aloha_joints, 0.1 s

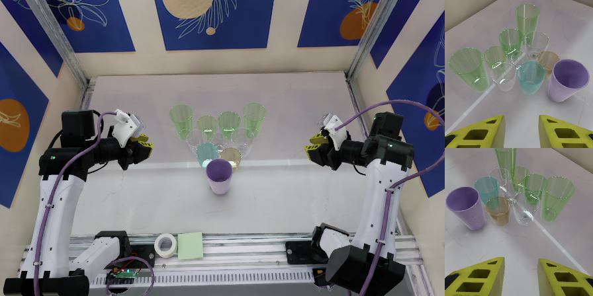R joints -23 59 66 -73 -55 -61, 228 -253 274, 53 67 -53, 78 -62 0, 25. L joints 0 56 66 -57 42 36, 240 188 288, 50 -67 -55, -80 -61 2, 24. Camera -177 -15 948, 51 0 -86, -2 -100 -2
[-0.008, 0.983, 1.149, -0.989, 0.728, 0.621, 0.26, -0.405, 1.034, 1.157, -1.283, -0.958, -1.072, 0.27]

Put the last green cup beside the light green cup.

done
